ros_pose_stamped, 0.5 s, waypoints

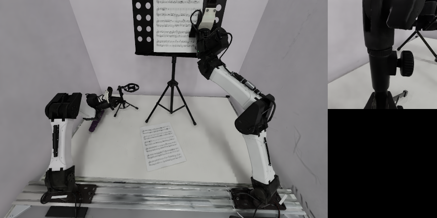R 508 -142 613, 76 3 65, -5 100 0, 9. L 560 317 110, 65 -76 -3, -76 -65 4, 13. Camera -178 1 665, 76 1 -65, 3 -100 1
right_pose: {position: {x: 0.5085, y: -0.1416, z: 0.6129}, orientation: {x: -0.008, y: 0.421, z: 0.024, w: 0.907}}
right_gripper: {position: 0.0086}
left_pose: {position: {x: 0.5597, y: 0.3169, z: 0.1104}, orientation: {x: 0.657, y: -0.289, z: 0.627, w: 0.303}}
left_gripper: {position: 0.0134}

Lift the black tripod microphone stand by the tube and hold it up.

right_pose: {position: {x: 0.5025, y: -0.1579, z: 0.6210}, orientation: {x: 0.002, y: 0.415, z: 0.002, w: 0.910}}
right_gripper: {position: 0.0000}
left_pose: {position: {x: 0.4931, y: 0.3123, z: 0.1701}, orientation: {x: 0.644, y: -0.294, z: 0.641, w: 0.295}}
left_gripper: {position: 0.0000}
